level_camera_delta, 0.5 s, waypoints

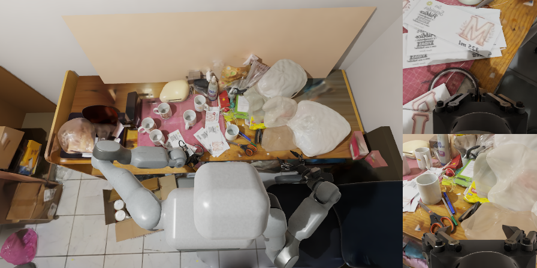R 458 1145 296, -34 59 74, 90 -2 43, 89. L -29 1306 325, 42 86 27, 54 0 -84, 7. Camera 1320, -2 94 35, 100 2 0

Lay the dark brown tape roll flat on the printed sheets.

L591486516501481499493
